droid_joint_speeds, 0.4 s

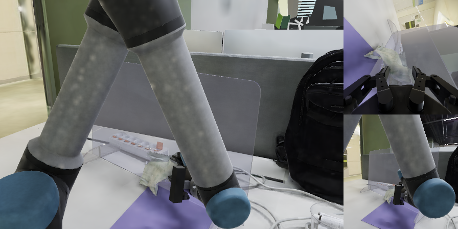R joints -235 -62 130 -96 -20 -231, 482 -52 105, 60 79 -16, 27 0 96, 53. Camera -283 -409 555, 86 41 -31, 43 -90 0

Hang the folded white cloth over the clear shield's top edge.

[0.00, -0.01, 0.00, -0.01, 0.00, 0.00, 0.72]
